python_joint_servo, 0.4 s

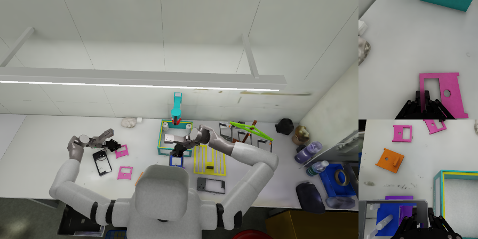R joints 92 45 -97 -109 55 44 39, 366 -15 174, 1 51 -86, 100 0 1, 22. L joints -46 60 63 -53 -35 -9 -67, 477 371 13, 25 -66 -70, -93 -36 1, 8. Camera -126 -46 1235, 57 1 -82, 3 -100 1
right.servo_j([1.611, 0.784, -1.697, -1.909, 0.957, 0.774, 0.675])
right.gripper.move(0.022)
left.servo_j([-0.802, 1.045, 1.101, -0.921, -0.617, -0.161, -1.166])
left.gripper.move(0.008)

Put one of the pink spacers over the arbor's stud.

right.servo_j([1.572, 0.780, -1.719, -1.902, 0.937, 0.745, 0.642])
right.gripper.move(0.000)
left.servo_j([-0.800, 1.049, 1.099, -0.929, -0.612, -0.158, -1.161])
left.gripper.move(0.000)
